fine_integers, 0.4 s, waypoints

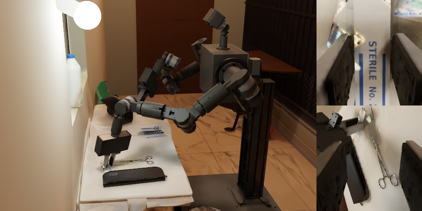R 441 49 228, 50 58 -64, -28 -59 -76, 30. L 605 314 18, 23 -14 -96, -82 -56 -12, 22. Camera 526 1775 833, -10 -93 -34, -99 10 0
44122,4945,22828,-22278,6111,-4593,3000,60486,31422,1761,27286,-14709,4259,2177

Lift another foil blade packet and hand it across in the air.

44122,4945,22828,-22279,6111,-4593,2974,60552,31410,1992,27273,-14715,4275,1500
